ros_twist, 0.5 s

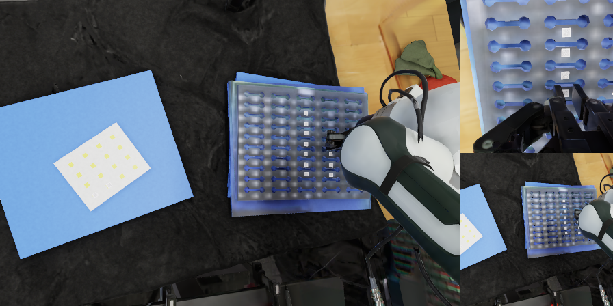R 550 -169 61, -1 1 -100, -5 100 1, 12. Camera 448 238 720, 10 -25 -96, 5 -96 26

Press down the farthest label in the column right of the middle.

twist: {linear: {x: 0.001, y: 0.001, z: 0.000}, angular: {x: 0.00, y: 0.00, z: 0.00}}
gripper: {position: 0.017}
